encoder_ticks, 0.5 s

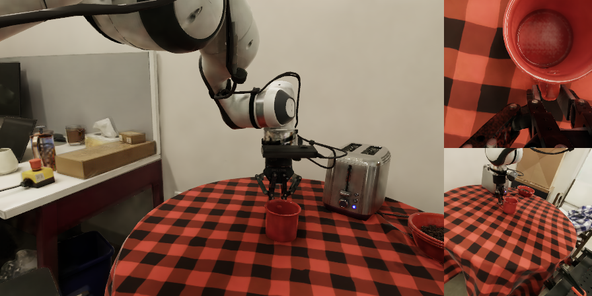R joints -1 58 11 -68 -19 115 -29, 711 54 51, -16 -15 -98, -70 71 0, 25. Camera 129 -316 384, 68 70 -24, 72 -70 1
2040,2708,2173,1276,1829,3359,1720,25

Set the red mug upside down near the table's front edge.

2037,2696,2174,1255,1823,3370,1716,0
